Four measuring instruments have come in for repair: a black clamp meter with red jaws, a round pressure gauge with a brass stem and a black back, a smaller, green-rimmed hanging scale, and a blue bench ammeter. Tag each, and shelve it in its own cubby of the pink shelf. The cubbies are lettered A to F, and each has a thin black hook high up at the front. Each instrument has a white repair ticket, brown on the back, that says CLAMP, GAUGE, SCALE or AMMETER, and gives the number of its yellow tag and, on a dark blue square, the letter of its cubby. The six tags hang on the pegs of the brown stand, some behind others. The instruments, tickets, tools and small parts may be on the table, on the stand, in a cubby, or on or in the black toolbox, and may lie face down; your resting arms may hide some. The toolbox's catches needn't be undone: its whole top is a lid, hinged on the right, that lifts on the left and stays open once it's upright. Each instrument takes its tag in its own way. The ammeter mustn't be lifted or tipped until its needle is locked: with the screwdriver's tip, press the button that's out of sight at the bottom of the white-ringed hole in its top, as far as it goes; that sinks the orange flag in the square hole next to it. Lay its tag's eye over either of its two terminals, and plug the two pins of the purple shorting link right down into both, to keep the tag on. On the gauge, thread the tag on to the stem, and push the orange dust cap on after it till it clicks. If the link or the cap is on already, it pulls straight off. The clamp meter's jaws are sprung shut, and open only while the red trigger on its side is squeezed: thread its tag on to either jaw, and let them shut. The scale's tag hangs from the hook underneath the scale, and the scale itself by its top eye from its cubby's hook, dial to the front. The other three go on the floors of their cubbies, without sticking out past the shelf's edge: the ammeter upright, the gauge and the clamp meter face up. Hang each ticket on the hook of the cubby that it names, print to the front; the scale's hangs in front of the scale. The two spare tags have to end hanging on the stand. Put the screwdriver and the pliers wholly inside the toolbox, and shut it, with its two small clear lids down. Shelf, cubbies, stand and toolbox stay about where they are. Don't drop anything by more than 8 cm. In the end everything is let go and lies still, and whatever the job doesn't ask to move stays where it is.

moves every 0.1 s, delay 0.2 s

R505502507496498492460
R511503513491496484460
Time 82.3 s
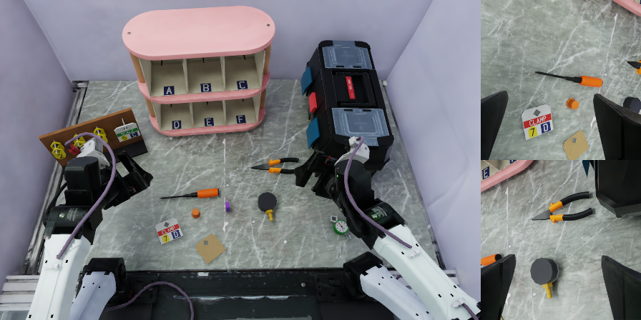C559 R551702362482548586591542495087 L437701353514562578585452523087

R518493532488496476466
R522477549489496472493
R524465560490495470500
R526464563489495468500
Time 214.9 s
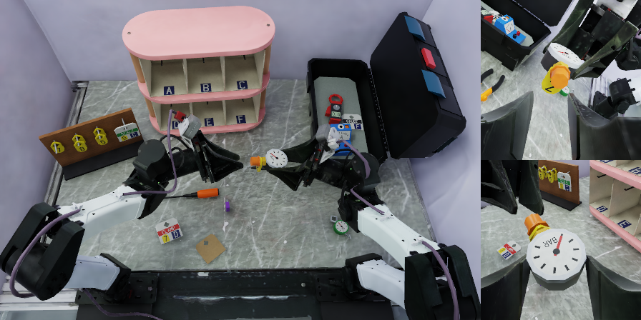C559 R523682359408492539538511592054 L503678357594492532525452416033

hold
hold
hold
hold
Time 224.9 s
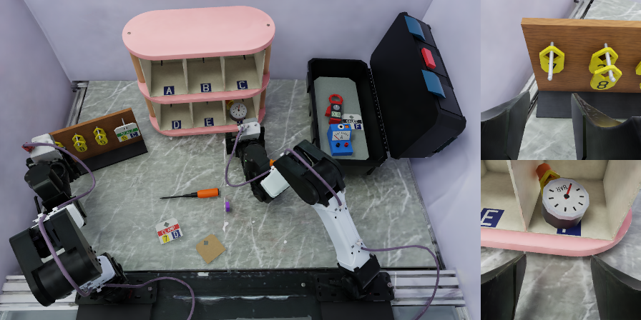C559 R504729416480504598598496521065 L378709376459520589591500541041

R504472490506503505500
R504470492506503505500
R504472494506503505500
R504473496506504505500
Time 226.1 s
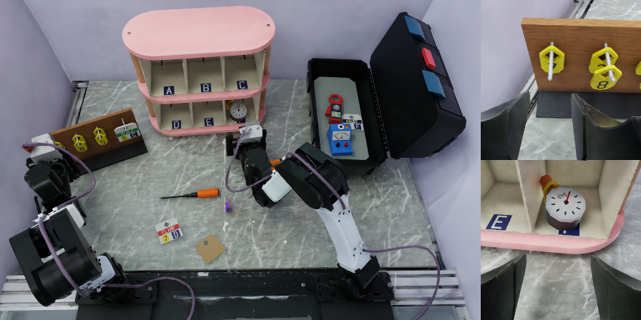C559 R505721412482498598598499518065 L378709376459520589591500541041

R500506500
R500506499
R499505500
R499505500
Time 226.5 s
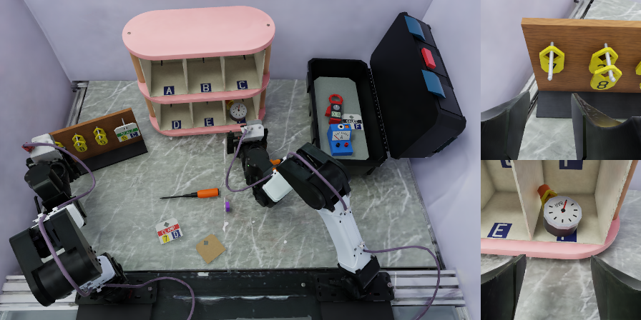C559 R505721412482498598598499517065 L378709376459520589591500541041

R499505500
R499505500
R499505500
R499505500
R499505500
R499504500
R499504500
R499504500
R499502500
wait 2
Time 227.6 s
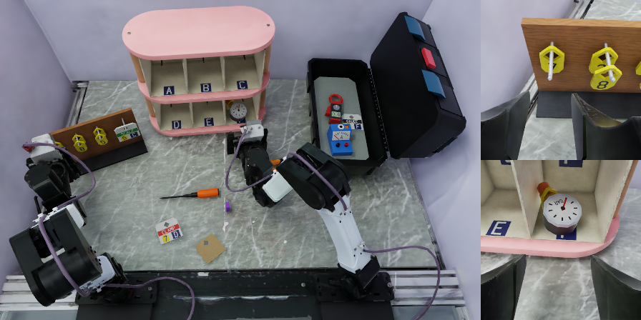C559 R505722412482499598598499518065 L378709376459520589591500541041

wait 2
R497509504497502498460
R495517508493504496460
R491518512492504497460
R489515514493505498479
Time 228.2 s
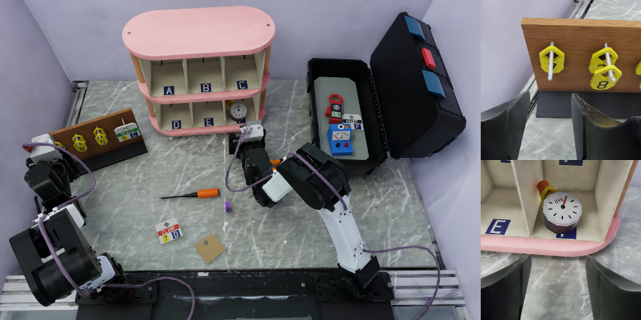C559 R505724412482501598598497518027 L378709376459520589591500541041

R490512515494506499484
R490511515495506500495
R488505515497506502500
R487499516499505505500
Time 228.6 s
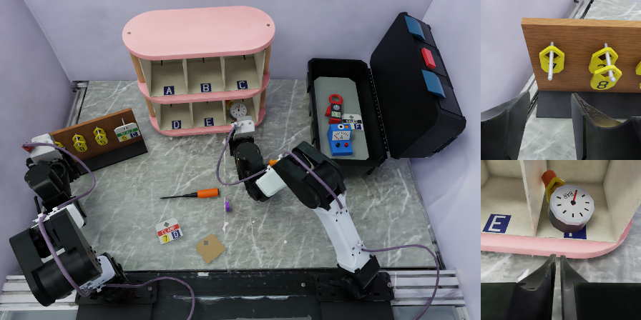C559 R500727417485507599599494516002 L378709376459520589591500541041

R491497512500504505500
R496497507500503505500
R502500507499503504500
R504501510499503503500
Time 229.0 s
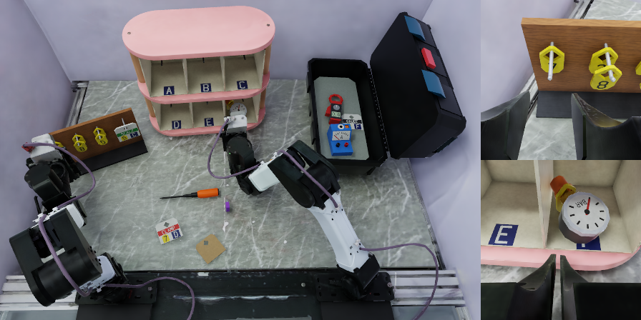C559 R497727420486507599599495514002 L378709376459520589591500541041

R505500514500503503500
R506500518500503503500
R507500518500503503500
R510499519500503503500
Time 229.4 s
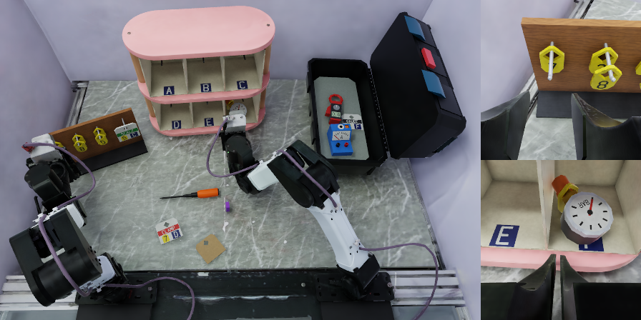C559 R496728421487508599599496514002 L378709376459520589591500541041

R511499518500502503500
R509498516500502503500
R507498515501501503500
R507498514501501503500
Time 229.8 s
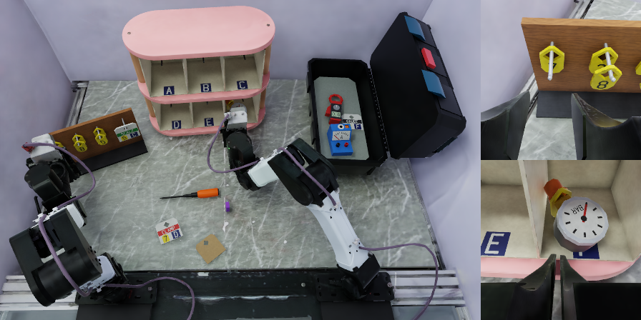C559 R498728425489508599599495512002 L378709376459520589591500541041

R507498514501501503500
R508497515501501503500
R508495516501501503500
R508495516501501503500
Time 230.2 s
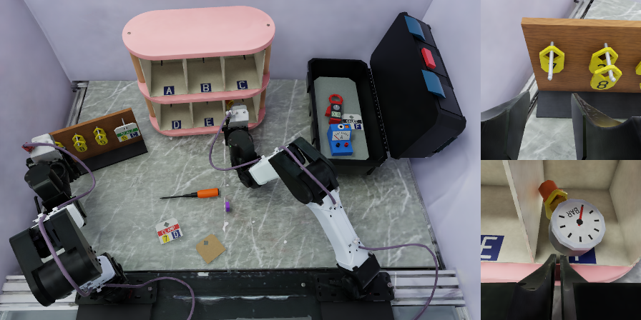C559 R499729426488508599599496512002 L378709376459520589591500541041

R508496514501501503500
R507497511500501503500
R508493500501502504500
R509488490503502505500
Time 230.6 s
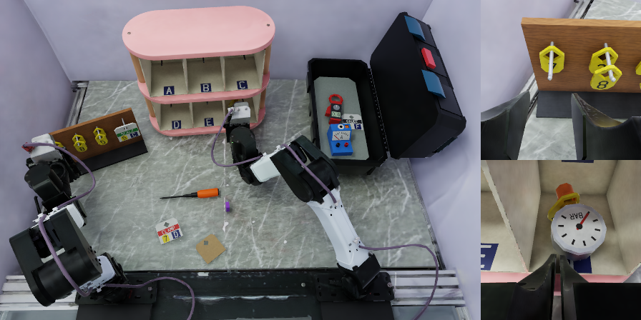C559 R500728429488508599599496512002 L378709376459520589591500541041

R512486480503502505500
R513481473503502505500
R510481479502503504500
R507480480503503505500
